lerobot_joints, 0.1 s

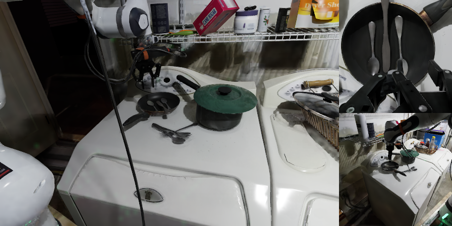R joints 8 14 5 -106 -3 122 -36, 609 127 129, 1 -1 -100, -77 63 -1, 42. Camera -18 -369 456, 73 46 -51, 50 -86 -6
{"j1.pos": 7.7, "j2.pos": 14.0, "j3.pos": 4.6, "j4.pos": -106.3, "j5.pos": -2.5, "j6.pos": 122.2, "j7.pos": -36.4, "grip.pos": 48}

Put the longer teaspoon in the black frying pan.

{"j1.pos": 7.5, "j2.pos": 13.8, "j3.pos": 4.8, "j4.pos": -107.3, "j5.pos": -1.7, "j6.pos": 122.3, "j7.pos": -36.8, "grip.pos": 94}
